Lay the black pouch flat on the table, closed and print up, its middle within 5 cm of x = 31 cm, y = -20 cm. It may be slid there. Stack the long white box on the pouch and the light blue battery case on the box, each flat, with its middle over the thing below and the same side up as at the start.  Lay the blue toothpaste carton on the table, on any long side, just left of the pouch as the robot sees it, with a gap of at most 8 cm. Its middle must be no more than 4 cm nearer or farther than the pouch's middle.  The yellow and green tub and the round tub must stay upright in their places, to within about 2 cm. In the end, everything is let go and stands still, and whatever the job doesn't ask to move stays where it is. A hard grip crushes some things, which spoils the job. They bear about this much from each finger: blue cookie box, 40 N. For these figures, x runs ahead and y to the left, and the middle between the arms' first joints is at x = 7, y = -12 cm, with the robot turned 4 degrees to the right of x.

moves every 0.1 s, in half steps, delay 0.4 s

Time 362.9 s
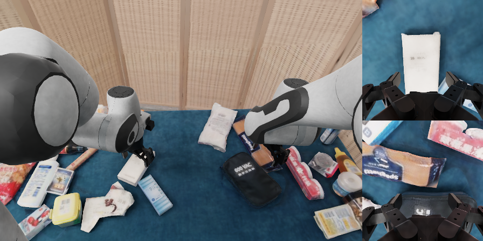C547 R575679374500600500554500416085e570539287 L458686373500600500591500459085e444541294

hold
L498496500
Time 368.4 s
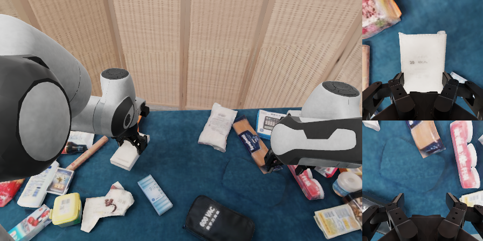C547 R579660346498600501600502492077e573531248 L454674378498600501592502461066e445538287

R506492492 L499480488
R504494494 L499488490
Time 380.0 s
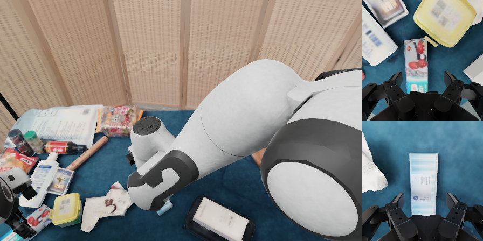C547 R479688344500600499579501561077e542545288 L385681314501600500576499435078e435531261

L490506503
R504498498 L496506502
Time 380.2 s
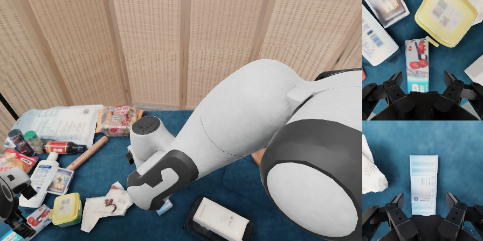C547 R478687344500600500580500560077e541545288 L384681314501600500576499435078e435531261

R504498498 L500506502
R504498498
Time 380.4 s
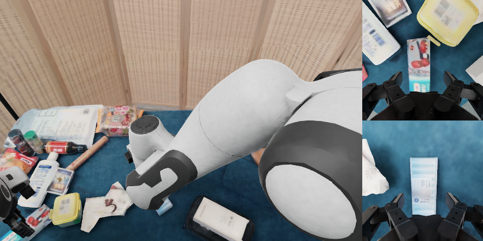C547 R477687345500600501580500560077e541545288 L383681315500600501576500435078e435531261

R504498498
hold
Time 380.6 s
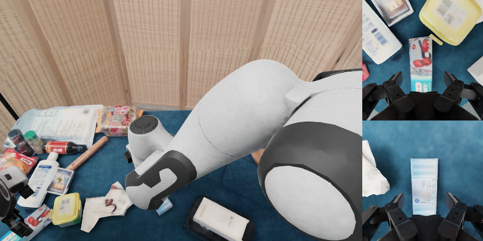C547 R477687345500600501580500560077e541545288 L382681315500600500576500435078e434532262

hold
hold
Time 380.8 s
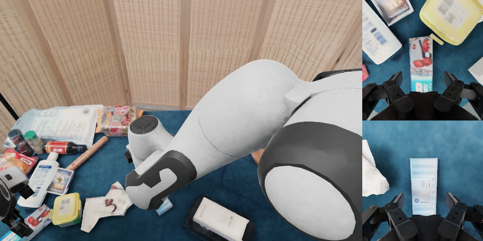C547 R478687345500600500580500560077e541545288 L382682315500600500576500435078e433532262

hold
hold
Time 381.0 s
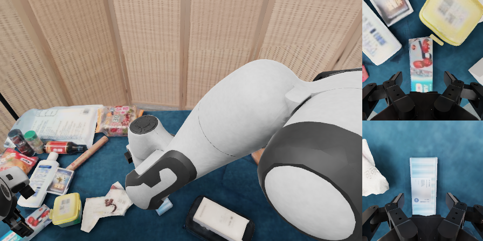C547 R478687345500600500580500560077e541545288 L383682315501600500576500435078e433532263

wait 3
R502510500500498500500 L494512498500498502500
R504524498 L488526495500496502500
R504534498 L490542495
R504542498 L494556494
R502544498 L500560496
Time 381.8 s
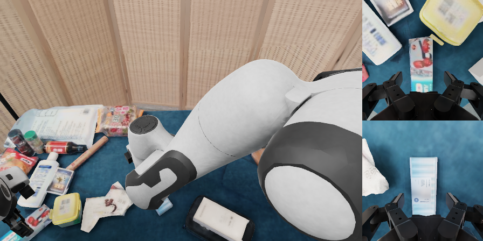C547 R478687345501600500580499560077e541545288 L382682315500600500576500435078e433532263

R498542498 L502558498
R494534500 L502546500
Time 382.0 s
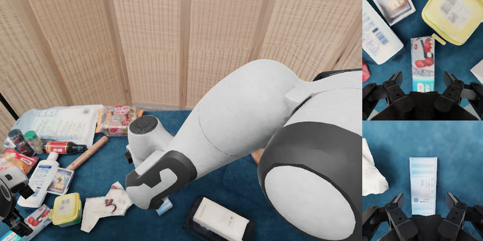C547 R478687345501600500580499560077e541546288 L381683315499600501577501436078e432532264

R492526500 L500534504
R490522501 L500524506498500498490
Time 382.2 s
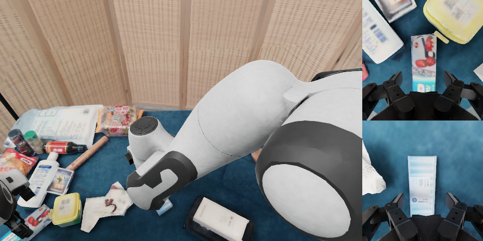C547 R479689344502600500580498561077e540546289 L381686315499600501577502437078e430533267

R490518501 L500516508500500498490
R490520501 L502508508500500498480
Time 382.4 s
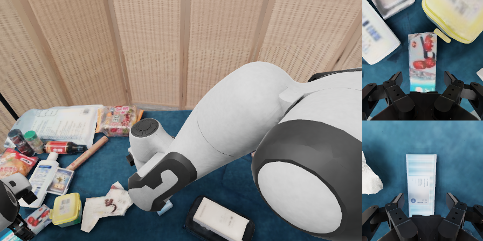C547 R479691344502600500580499561077e540547289 L381690314499600500578501437078e427534271

R490520501 L502504506500502498490
R492518500500500504486 L504502506500502498483
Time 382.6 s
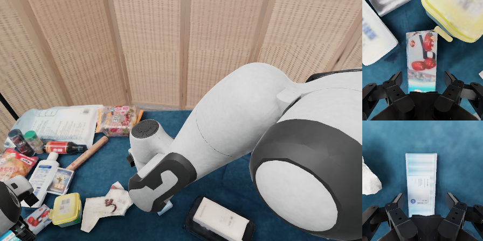C547 R480691344502600499580499561077e540547290 L381692314499600500578501437078e426535273

R496514500500500502486 L504500504500502498493
R498506500500500502475 L504498504500502498485
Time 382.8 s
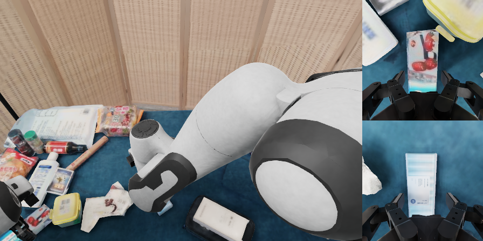C547 R479691344502600500580499561077e540547290 L381692314499600500578500437068e426535274

R498500502500500500488 L504496504500502498492
R500496502500498500474 L500492504500502498481
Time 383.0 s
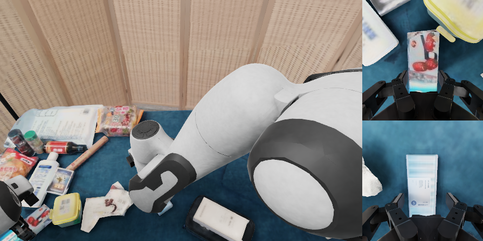C547 R479693344501600500580499560076e539548291 L381692314499600500578501437058e426535274

R500494502500500500484 L496490502500502498489
R500492502500500500485 L488486501500502498489
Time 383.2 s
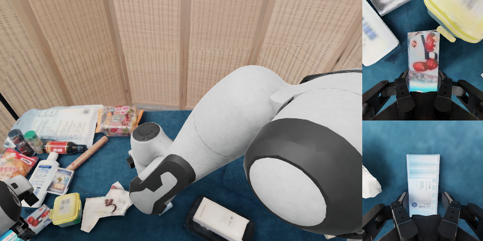C547 R478694344500600500580500560063e539548291 L381692314499600500578501437051e426535274

R500490502500500500485 L482482499498502498491
R500470502 L484468497498502498491
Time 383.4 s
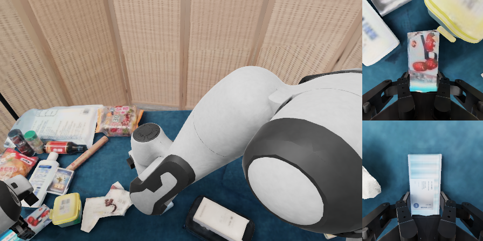C547 R478694344500600500580500560052e539549291 L380692314499600500578501437043e426535273

R500450502 L488454495498502498491
R500412502 L492426496
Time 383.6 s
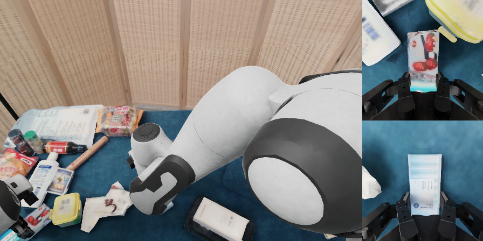C547 R478694344500600500580500560051e539549291 L380691315499600500578501437041e426535273

R502378498 L498400496
R504362494 L500390496
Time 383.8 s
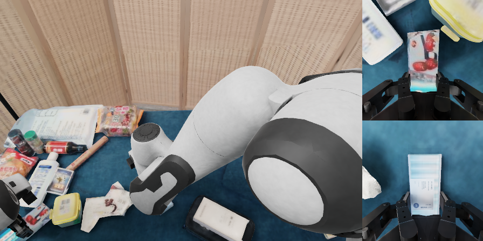C547 R478694344500600500580500560051e539549291 L378691315499600500578501437041e426535273

R507360490 L502390494
R511386489 L503410490
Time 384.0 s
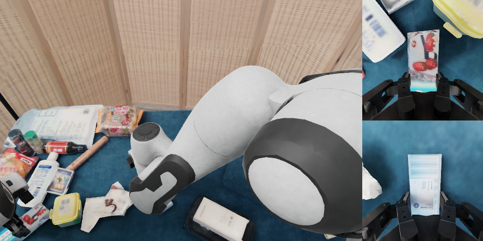C547 R478690345500600501580499560051e540547290 L377687315499600499577500436041e428534270

R513412485 L503430486
R513446485496496502490 L503456484
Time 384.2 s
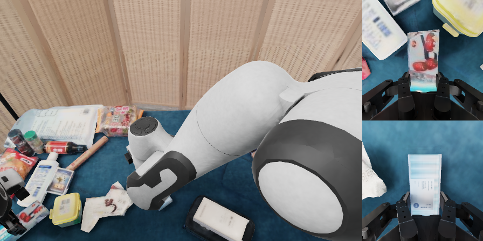C547 R477684346501600501580499560051e542545287 L376682316500600499576499436041e430533265

R511468483494496502490 L503476482
R511482483494498502490 L503486482
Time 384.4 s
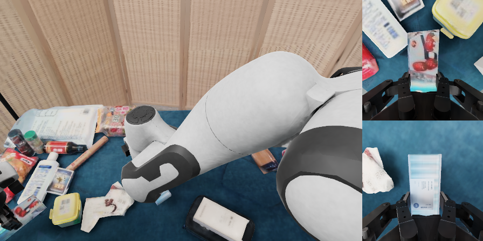C547 R477675346501600502580498560051e545541282 L376675316500600500576500435041e435531259

R511484481494498502490 L505490482
R509484482494498502490 L505490482
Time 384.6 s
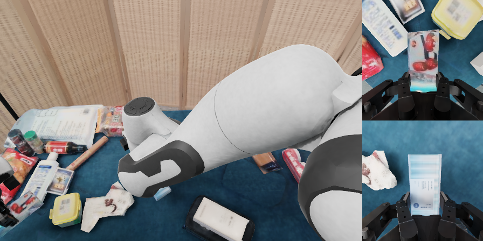C547 R477671347500600503580498560051e546540280 L376671317500600501576501435041e437531255

R509484482494498502490 L505490482
R511482487 L505490486
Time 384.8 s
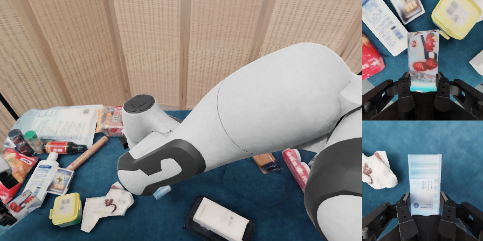C547 R477670347500600502580498560051e546540280 L376671317500600501576501436041e438531255

R509484490 L505490490
R508488492 L506492496
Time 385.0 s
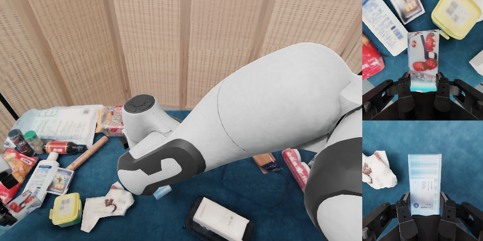C547 R477671346500600501580499560051e547539280 L376671316500600500577500436041e438531255

R504492494 L508496498
L506500500
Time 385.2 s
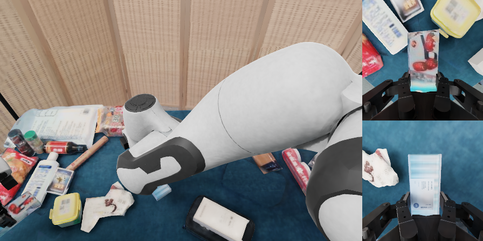C547 R477670345500600500580500561051e547539279 L376671315500600499577499436041e438531254

L504502500
R498504502
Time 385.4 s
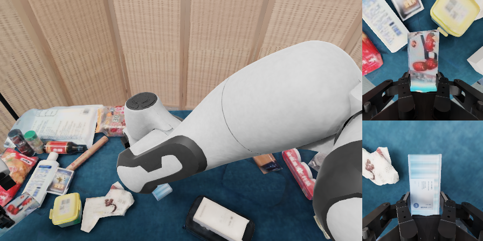C547 R478669345500600500579500561051e548539278 L376670314500600499577500437041e439531253

R498504504
R498504504
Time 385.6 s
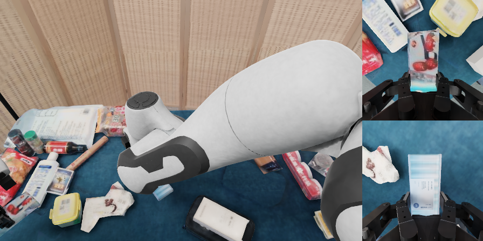C547 R479668344500600500579500561051e548538277 L377669314500600500577500437041e439531253

R498504504
R498504504
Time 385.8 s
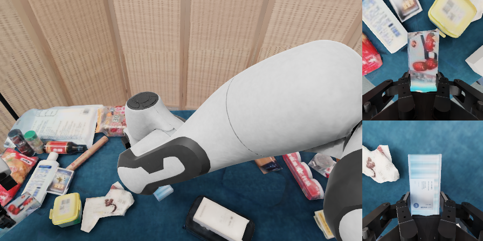C547 R479668344500600500579500561051e548538277 L377670314500600499577500437041e440531252

R498504504
R496504504
R496504504
R496504504
R514504495500496500490
R531502486500492500490
R568500466500486500490
R601496447502480500490
R634486429504474500490
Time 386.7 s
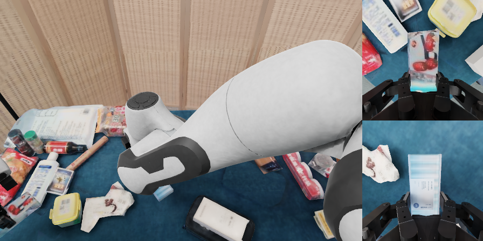C547 R479668344500600500579500561051e548538277 L377670314500600499577500437041e440531252

R657478416506470500490
R667472409508468502490
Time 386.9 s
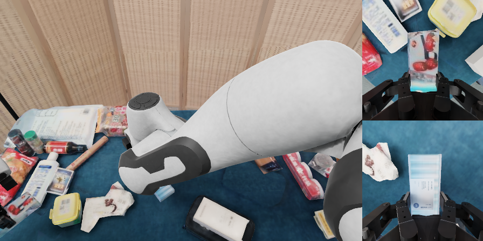C547 R483670342500600497576501565051e550537276 L377670314500600499577500437041e440531252

R669472407510468503490
R659474412510470503490
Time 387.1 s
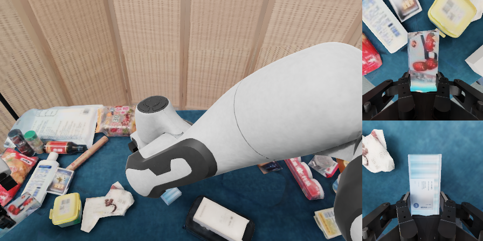C547 R491671338501600496572502570051e553535271 L377670314500600499577500437041e440531252

R647476418510474503490
R618490432510478503490
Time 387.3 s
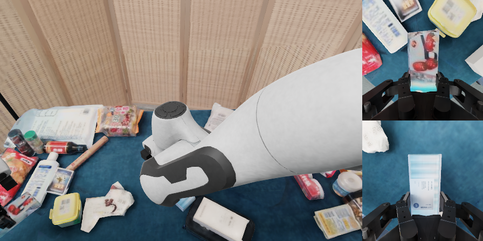C547 R500670333501600495567503574051e557533265 L377670314500600500577500437041e440531252

R593502445508482502490
R558518463508488502490
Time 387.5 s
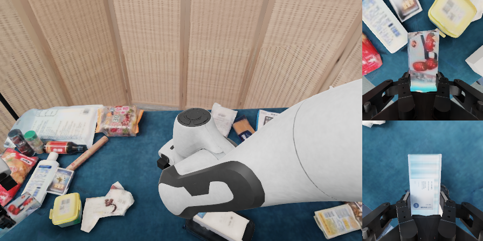C547 R512669327501600496560503580051e562531256 L377670314500600500577500437041e440531252

R533530480508492502490
R514532493506496502490
